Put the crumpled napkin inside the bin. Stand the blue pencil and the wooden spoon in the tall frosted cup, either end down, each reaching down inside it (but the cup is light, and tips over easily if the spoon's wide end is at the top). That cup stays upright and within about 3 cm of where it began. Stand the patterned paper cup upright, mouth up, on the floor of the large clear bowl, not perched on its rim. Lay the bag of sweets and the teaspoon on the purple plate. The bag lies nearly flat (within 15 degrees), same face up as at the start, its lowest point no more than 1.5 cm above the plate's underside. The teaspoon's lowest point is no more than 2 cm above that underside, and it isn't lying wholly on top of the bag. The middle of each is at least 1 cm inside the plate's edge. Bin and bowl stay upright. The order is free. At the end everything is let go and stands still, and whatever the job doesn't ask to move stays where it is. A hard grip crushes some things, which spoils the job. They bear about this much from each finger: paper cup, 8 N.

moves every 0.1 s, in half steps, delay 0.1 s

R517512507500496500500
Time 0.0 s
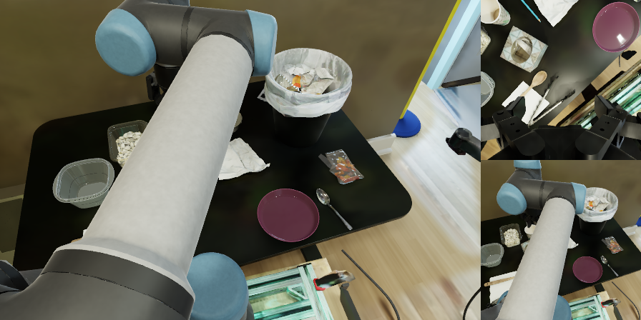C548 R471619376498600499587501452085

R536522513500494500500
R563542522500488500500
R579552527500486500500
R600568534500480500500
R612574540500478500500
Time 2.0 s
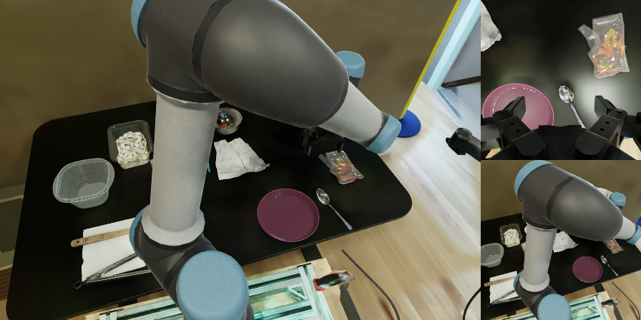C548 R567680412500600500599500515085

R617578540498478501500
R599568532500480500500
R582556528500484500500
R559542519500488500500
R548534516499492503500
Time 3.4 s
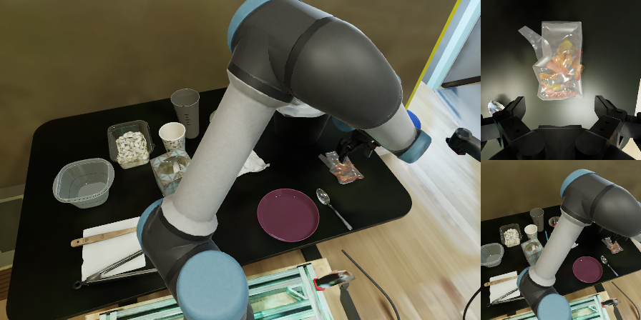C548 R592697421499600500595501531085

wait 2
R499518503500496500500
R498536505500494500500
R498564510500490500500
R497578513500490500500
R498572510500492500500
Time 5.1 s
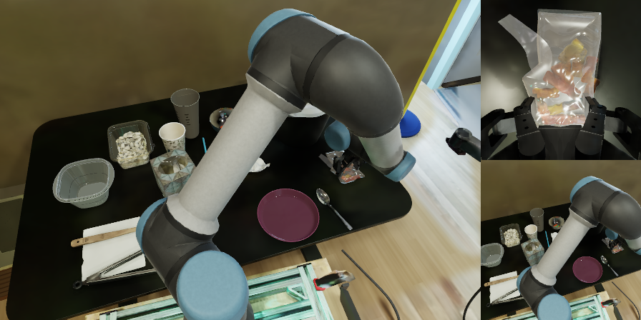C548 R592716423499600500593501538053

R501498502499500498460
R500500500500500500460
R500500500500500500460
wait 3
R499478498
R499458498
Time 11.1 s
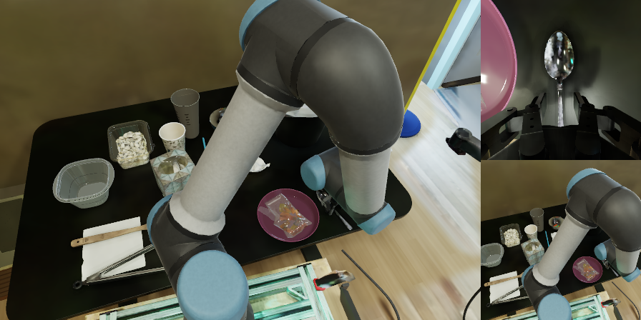C548 R574715387500600500586500552035

R498500501500498500465
R498500501500498500465
R500500500500500500480
R500500500500500500495
R500500500500500500494
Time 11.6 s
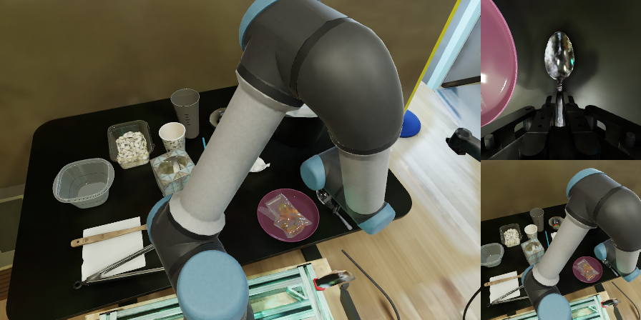C548 R574715387500600500585500552006

R500500500500500500494
hold
R500482500
R498466501
R477444498496496497494
R456434498493492495494
R416446493488484490494
R393464492485478488494
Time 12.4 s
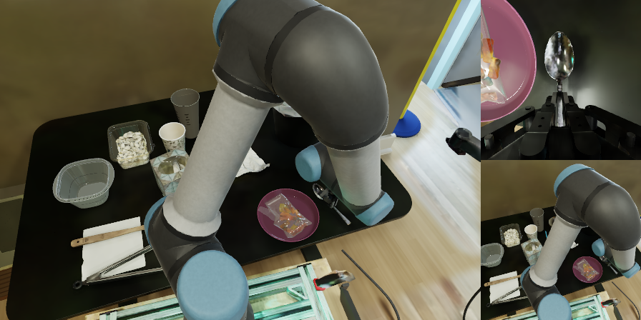C548 R567705386502600496583500556006

R395498493485478488494
R419514496486484489494
R459532498493492495494
R481538498
R500536500
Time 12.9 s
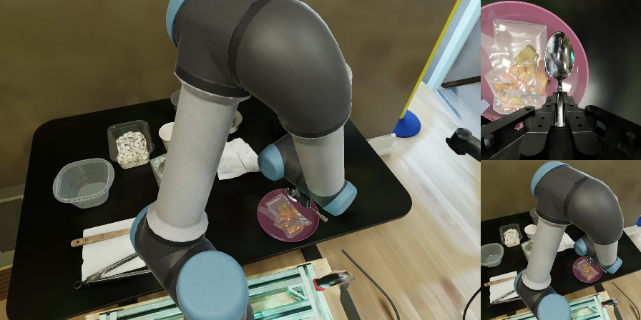C548 R551708385510599488576500565006

R500530500
R500516500
R500508500
hold
hold
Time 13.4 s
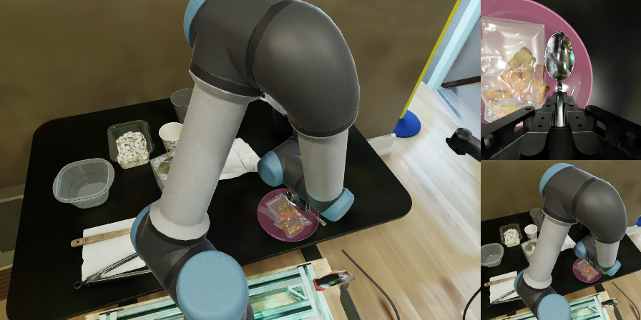C548 R551712385510599488576500565006

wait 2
R500500500500500500519
R500500500500500500519
R499500498500500500519
R500500500500500500509
R500480500
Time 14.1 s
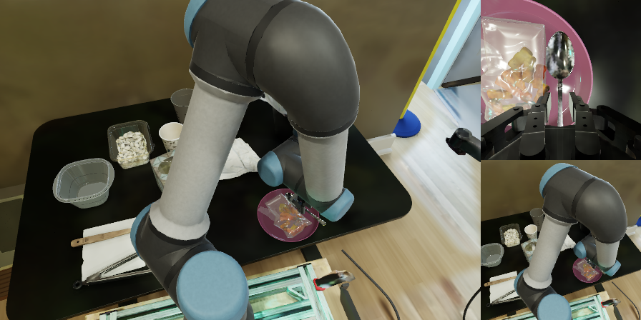C548 R550712385510599488576500565025

R501460502
R485436519502502499500
R472426537503502501500
R441438575506504504521
R425460599507504505521
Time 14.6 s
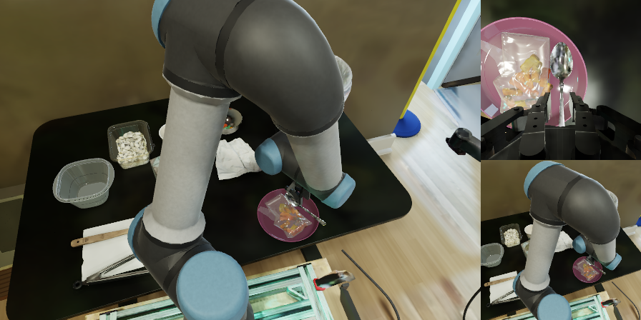C548 R546700390508599489577501564025

R410476618509506504520
R409478616507506505508
R409478616507506505500
R408478614507504505500
R409480613509504504500
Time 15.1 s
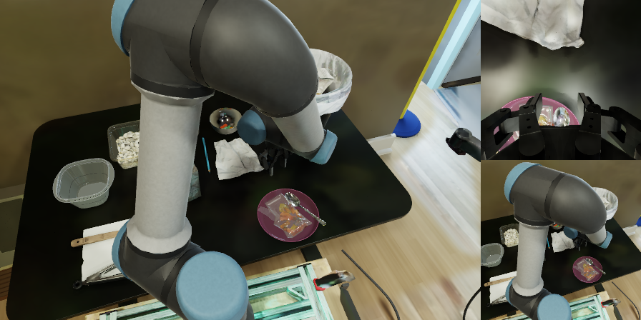C548 R525695416504600494579500561045

R409480611507506505500
R421484596507506505500
R431484585505504504500
R453490558
R465492545503502501500
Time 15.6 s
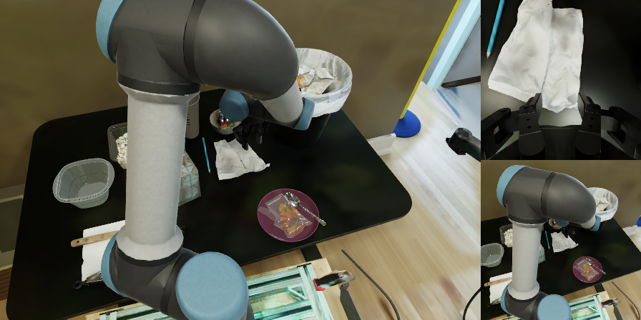C548 R508692437500600499581500558045

R483496520
R491496509
hold
hold
R503512510
R506526517
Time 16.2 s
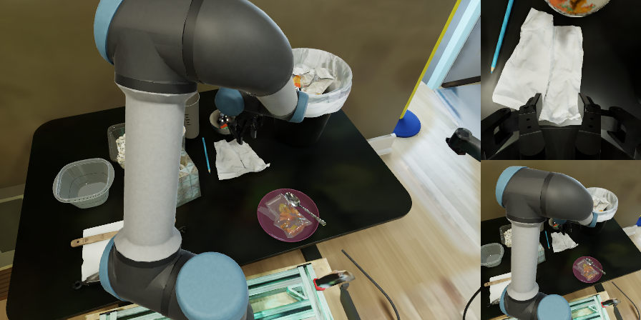C548 R506692440500600500582500557045

R512552532
R514566540
R515574542
R515572537
R510558524
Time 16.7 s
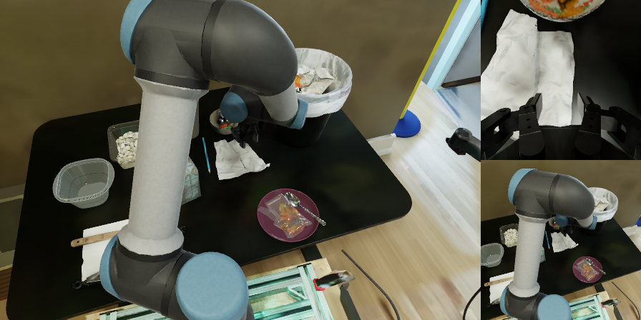C548 R509706447500600500582500557045

R505546513
R502532504
R501528502
R501514502
R501506502
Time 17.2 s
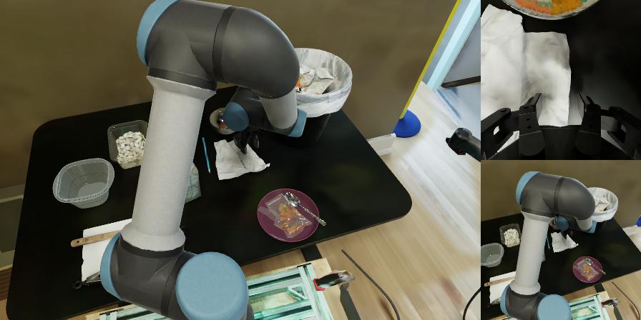C548 R509714449500600500582500557045

R501500502501500502460
R501500502501500502460
R501498502500500500460
R501498502500500500470
R501500502500500500487
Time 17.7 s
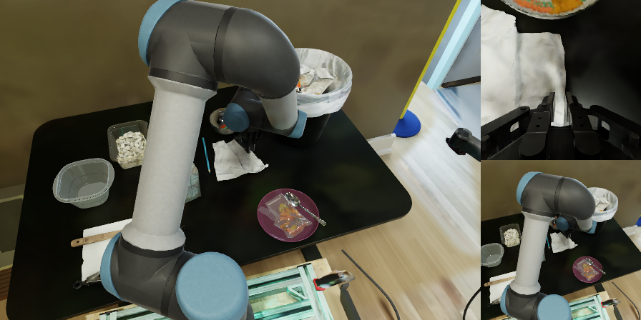C548 R509714449500600500582500557009

R500500500500500500491
R500500500500500500491
R500500500500500500491
hold
hold
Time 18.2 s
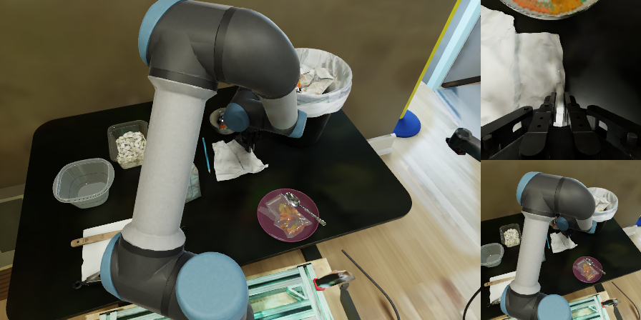C548 R509714449500600500582500557009

hold
R499478498
R495458496
R490420494
R487400491
R484376490
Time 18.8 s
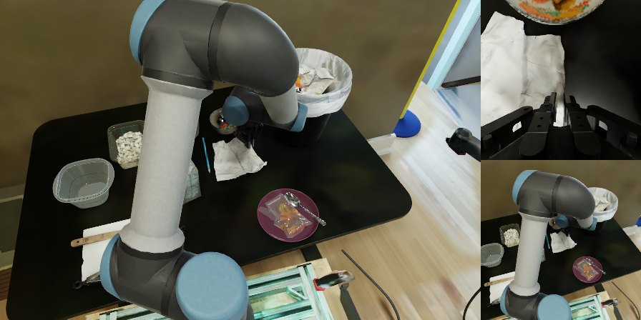C548 R508702448500600500582500557009

R483368488
R487358491
R491356496
R498352501
R502352504
